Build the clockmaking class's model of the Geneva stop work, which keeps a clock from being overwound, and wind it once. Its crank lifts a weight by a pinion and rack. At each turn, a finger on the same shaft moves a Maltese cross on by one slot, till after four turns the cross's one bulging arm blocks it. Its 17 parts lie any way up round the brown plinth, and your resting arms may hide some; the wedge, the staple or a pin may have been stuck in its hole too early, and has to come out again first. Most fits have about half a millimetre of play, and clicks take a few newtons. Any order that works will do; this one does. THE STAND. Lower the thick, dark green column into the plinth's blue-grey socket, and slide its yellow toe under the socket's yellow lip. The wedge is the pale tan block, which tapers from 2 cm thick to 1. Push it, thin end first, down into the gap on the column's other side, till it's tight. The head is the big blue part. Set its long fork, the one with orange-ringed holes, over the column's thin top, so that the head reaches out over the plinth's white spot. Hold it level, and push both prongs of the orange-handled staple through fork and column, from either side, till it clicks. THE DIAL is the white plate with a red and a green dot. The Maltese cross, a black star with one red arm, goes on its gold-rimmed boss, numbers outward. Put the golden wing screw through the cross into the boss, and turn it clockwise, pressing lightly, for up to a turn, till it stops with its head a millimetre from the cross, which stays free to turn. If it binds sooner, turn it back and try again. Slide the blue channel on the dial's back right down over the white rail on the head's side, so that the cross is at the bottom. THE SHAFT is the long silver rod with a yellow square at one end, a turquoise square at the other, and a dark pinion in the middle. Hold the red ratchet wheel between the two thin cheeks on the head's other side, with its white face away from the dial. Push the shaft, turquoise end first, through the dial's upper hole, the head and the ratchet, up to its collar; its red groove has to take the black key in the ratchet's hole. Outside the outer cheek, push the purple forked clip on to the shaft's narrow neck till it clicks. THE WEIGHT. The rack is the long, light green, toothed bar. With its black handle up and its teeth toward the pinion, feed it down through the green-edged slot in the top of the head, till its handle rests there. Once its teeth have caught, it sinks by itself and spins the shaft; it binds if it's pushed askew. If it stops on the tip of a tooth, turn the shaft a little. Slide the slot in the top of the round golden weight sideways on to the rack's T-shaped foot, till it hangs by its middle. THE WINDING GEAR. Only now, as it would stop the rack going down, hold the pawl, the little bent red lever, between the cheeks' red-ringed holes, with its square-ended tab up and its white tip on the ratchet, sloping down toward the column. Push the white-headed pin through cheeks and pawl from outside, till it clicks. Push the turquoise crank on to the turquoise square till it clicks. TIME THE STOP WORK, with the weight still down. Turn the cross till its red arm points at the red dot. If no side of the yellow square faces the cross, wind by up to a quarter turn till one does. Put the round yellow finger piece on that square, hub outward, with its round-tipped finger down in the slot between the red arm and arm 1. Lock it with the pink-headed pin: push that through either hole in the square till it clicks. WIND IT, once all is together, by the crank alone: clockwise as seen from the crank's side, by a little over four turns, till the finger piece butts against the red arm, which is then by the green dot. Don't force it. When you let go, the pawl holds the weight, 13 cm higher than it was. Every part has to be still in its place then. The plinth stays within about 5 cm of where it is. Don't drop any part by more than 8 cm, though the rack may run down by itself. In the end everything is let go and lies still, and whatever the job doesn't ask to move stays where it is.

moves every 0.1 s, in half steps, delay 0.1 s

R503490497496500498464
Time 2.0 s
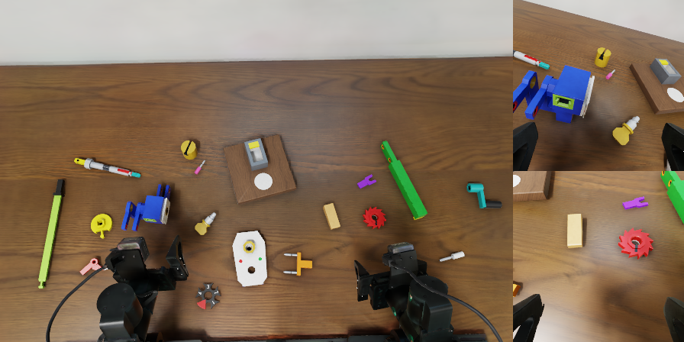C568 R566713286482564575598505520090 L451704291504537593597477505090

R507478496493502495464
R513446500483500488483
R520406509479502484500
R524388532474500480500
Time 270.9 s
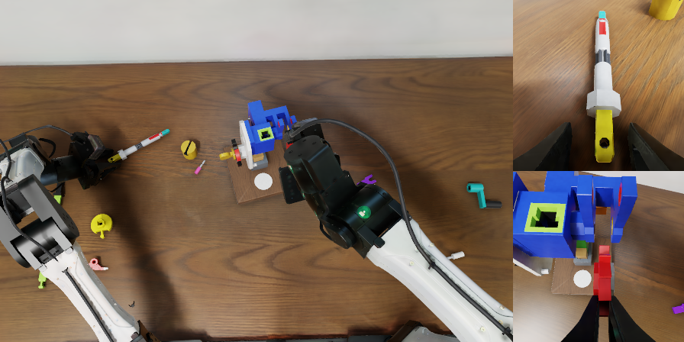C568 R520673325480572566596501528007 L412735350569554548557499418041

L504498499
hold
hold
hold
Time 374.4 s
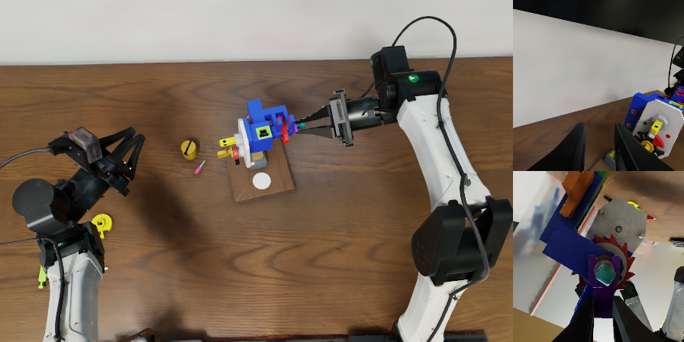C568 R520670339405531493522549416014 L449659329558496582580482443021

R508486504
R508488506497500503490
R511488504
R510488502505500506490
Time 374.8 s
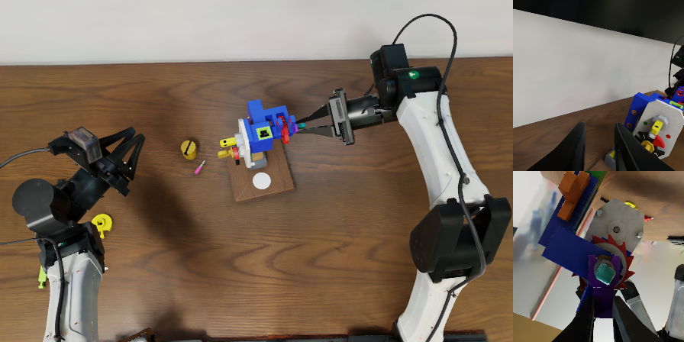C568 R520670339406533492523545414014 L449659329558496582580482443021

R507488499508500506490
R503486495505500506490
R503486495504502505490
R506486495504502505490
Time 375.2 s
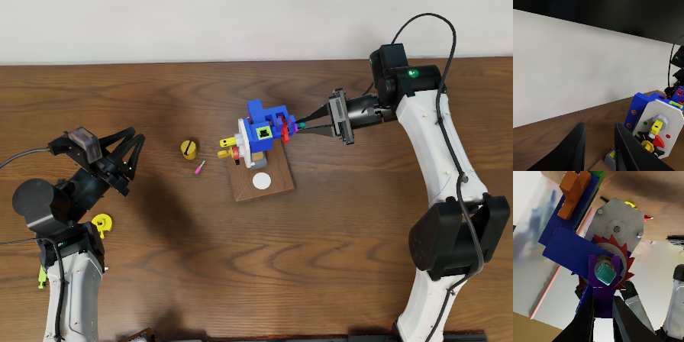C568 R520670339406532492523547415014 L449659329558496582580482443021

R506488495
R506488495
R506488495
R506488495
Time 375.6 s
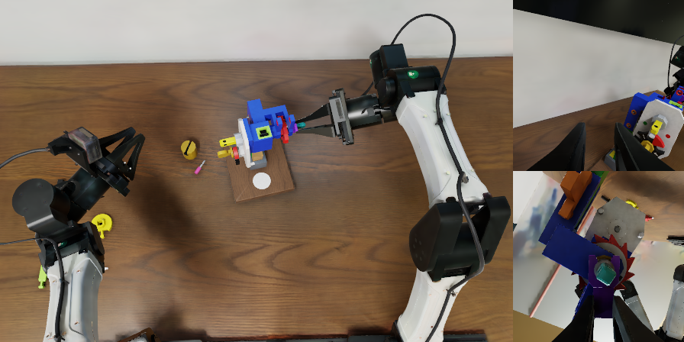C568 R520670339406532492523548415014 L449659329558496582580482443021

R506488495
R506486498
R505486496
R502488496
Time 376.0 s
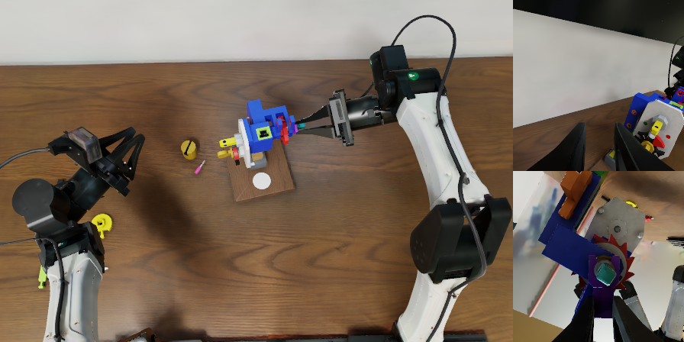C568 R520670339406532492523548415014 L449659329558496582580482443021

R502488496
R500488497
R500490497
R500488497
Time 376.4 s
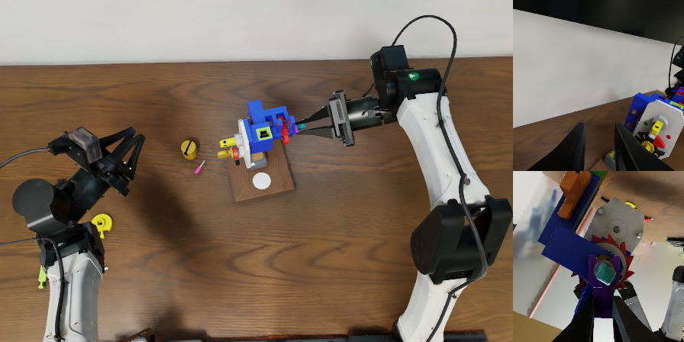C568 R520670339406533492523548415014 L449659329558496582580482443021

R500490497
R499490498
R499490498
R500490500
R500490500
R500492500
R500492500
R500492500
R500492500
R499492498
R499492498
